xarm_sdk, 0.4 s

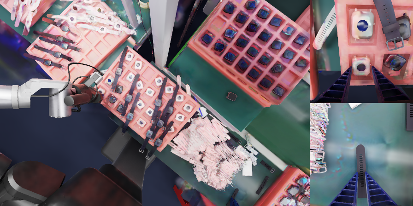R 193 -610 17, 37 6 -93, 17 -99 0, 18. L 202 369 51, 18 0 -98, 3 -100 0, 44. Camera 369 115 801, -3 -2 -100, 63 -78 -1
right.set_servo_cartesian([192.5, -610.2, 16.5, 179.8, -22.1, 9.7])
right.set_gripper_position(145)
left.set_servo_cartesian([202.5, 368.9, 51.4, 179.9, -10.4, 1.9])
left.set_gripper_position(360)

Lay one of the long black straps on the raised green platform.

right.set_servo_cartesian([191.2, -609.4, 38.4, 179.8, -22.1, 9.7])
right.set_gripper_position(50)
left.set_servo_cartesian([202.0, 369.7, 64.2, 180.1, -10.2, 2.0])
left.set_gripper_position(356)
